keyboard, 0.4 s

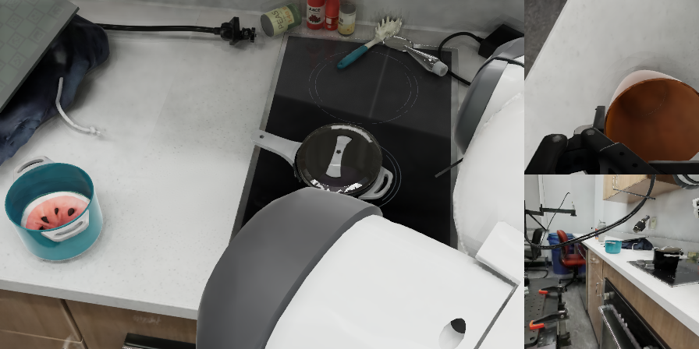R 341 689 457, -1 100 -2, -39 2 92, 78. Camera 755, -2 76 65, 100 3 0

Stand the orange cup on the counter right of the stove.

> d2 r2 w3 z10
